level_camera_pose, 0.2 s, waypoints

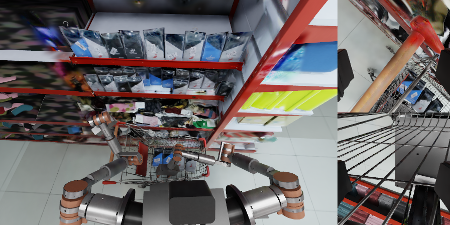R -42 1220 129, -34 90 -28, 94 35 1, 72. L -419 1008 431, -4 95 30, 76 -17 63, 72. Camera 1538, 0 88 48, 100 0 0
R490805282466590472594535501072 L395752358496595530576483563072

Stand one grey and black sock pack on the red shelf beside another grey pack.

R488805279466590472593536501072 L395752358496595529576483563072
